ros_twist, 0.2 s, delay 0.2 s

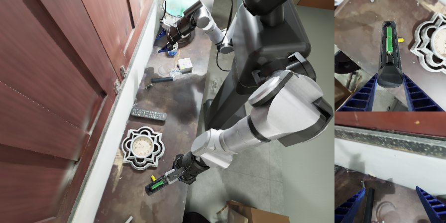R 446 -212 215, 83 14 -54, 15 -99 -2, 103. L 342 508 162, 40 22 -89, 48 -88 0, 49. Camera 381 541 964, 1 -39 -92, -100 -1 0

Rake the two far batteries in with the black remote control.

right_twist: {linear: {x: 0.000, y: 0.000, z: 0.000}, angular: {x: 0.00, y: 0.00, z: 0.00}}
right_gripper: {position: 0.103}
left_twist: {linear: {x: 0.006, y: 0.267, z: -0.035}, angular: {x: 0.11, y: -0.25, z: -0.27}}
left_gripper: {position: 0.037}
